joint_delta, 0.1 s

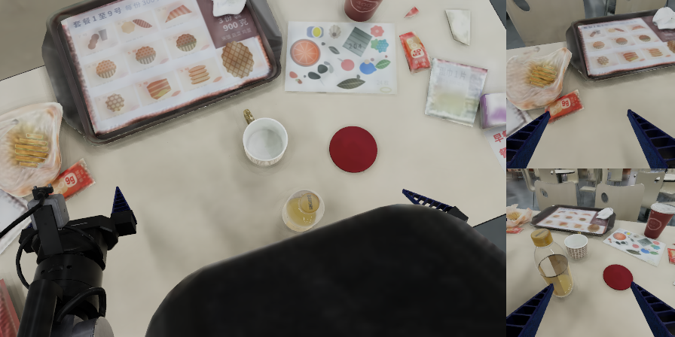R joints 62 -52 25 -132 -46 -26 -124, 154 -216 157, 88 29 -36, 32 -95 1, 103. L joints 26 12 -6 -134 13 45 94, 339 217 113, 80 -13 -58, -15 -99 1, 103. Camera 145 -5 885, 19 -7 -98, -33 -95 0

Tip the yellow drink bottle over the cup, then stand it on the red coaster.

R445559612588580434493500
